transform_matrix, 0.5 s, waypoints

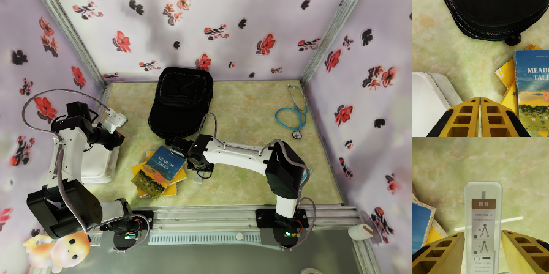R 198 11 78, 23 -3 -97, -15 -99 -1, 42. L 285 332 158, 40 -30 -87, -57 -82 1, 0. Camera -116 0 846, 51 -1 -86, -1 -100 0
right matrix: 0.961 -0.149 0.233 0.198 -0.147 -0.989 -0.025 0.011 0.234 -0.010 -0.972 0.078; gripper: 0.042
left matrix: 0.714 -0.573 0.402 0.285 -0.491 -0.819 -0.295 0.332 0.499 0.014 -0.867 0.158; gripper: 0.000

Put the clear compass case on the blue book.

right matrix: 0.833 0.510 0.214 0.195 0.494 -0.860 0.127 0.140 0.249 0.000 -0.968 0.096; gripper: 0.026
left matrix: 0.713 -0.573 0.404 0.285 -0.492 -0.819 -0.295 0.332 0.500 0.012 -0.866 0.158
